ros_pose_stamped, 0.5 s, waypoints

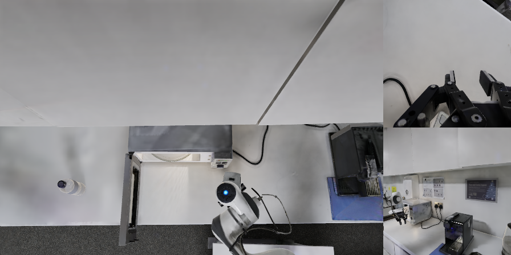R 379 220 95, 5 -21 -98, -60 77 -20, 43. Camera 270 402 1532, 28 1 -96, 3 -100 0
pose: {position: {x: 0.3786, y: 0.2203, z: 0.0952}, orientation: {x: 0.318, y: -0.942, z: 0.108, w: 0.008}}
gripper: {position: 0.0430}

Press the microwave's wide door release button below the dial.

pose: {position: {x: 0.3950, y: 0.2460, z: 0.0915}, orientation: {x: 0.623, y: -0.692, z: 0.364, w: 0.031}}
gripper: {position: 0.0001}
